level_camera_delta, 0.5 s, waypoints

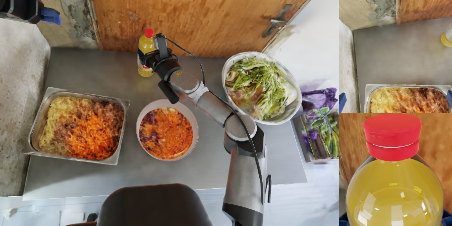R 14 677 570, -47 31 83, 87 0 49, 76. L -255 383 370, 3 82 56, 100 1 -7, 101. Camera 876, 15 92 37, 99 -16 0

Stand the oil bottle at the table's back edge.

R526509512500506500460
